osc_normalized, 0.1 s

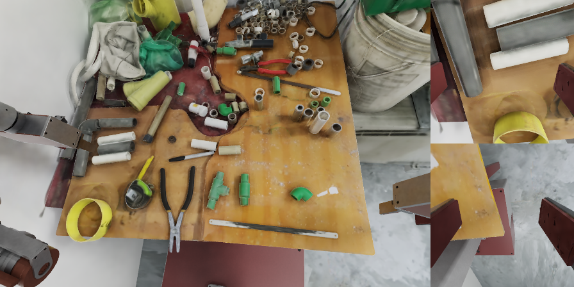R 406 -362 83, -9 15 -98, -16 -98 -14, 63. L 479 415 106, 4 -1 -100, -3 -100 1, 84. Camera 348 -58 589, 32 18 -93, 13 -98 -15

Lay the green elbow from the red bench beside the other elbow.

[-0.004, 0.002, -0.001, 0.000, 0.000, 0.000, -0.50, 0.000, 0.000, 0.000, 0.000, 0.000, 0.000, -0.85]
